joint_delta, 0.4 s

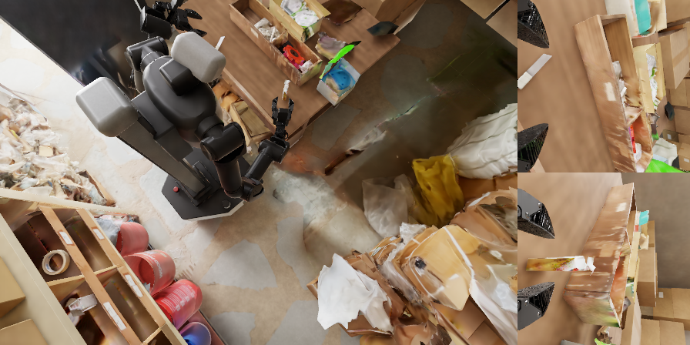R joints 9 -24 15 -101 -13 3 24, 463 -84 867, 71 65 -26, 67 -74 0, 57. L joints 12 15 45 -131 -18 54 -81, 374 445 990, 74 -32 -59, -38 -92 1, 92. Camera -106 -552 2208, 15 18 -97, 76 -65 0

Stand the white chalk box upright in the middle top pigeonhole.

R456520512558507486509501
